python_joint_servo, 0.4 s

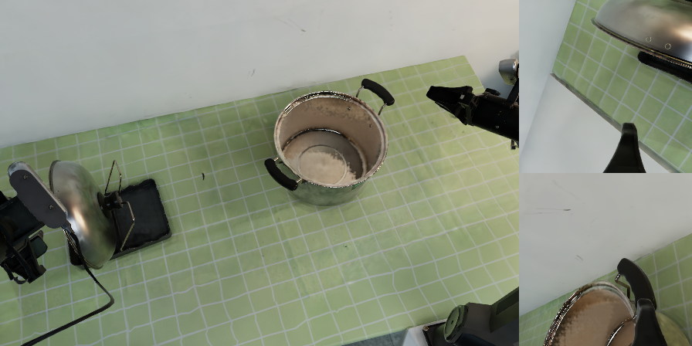R joints -40 103 -60 85 65 -72, 412 -397 193, 80 49 -34, 8 -65 -75, 41. L joints 8 65 -65 -2 57 74, 302 331 276, 56 8 -82, -74 -39 -54, 53. Camera 22 52 831, 44 -11 -89, -24 -97 0
right.servo_j([-0.706, 1.803, -1.039, 1.483, 1.136, -1.253])
right.gripper.move(0.041)
left.servo_j([0.139, 1.140, -1.128, -0.028, 0.993, 1.285])
left.gripper.move(0.053)

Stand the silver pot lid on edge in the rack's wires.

right.gripper.move(0.042)
left.servo_j([0.136, 1.126, -1.125, -0.023, 0.985, 1.283])
left.gripper.move(0.054)
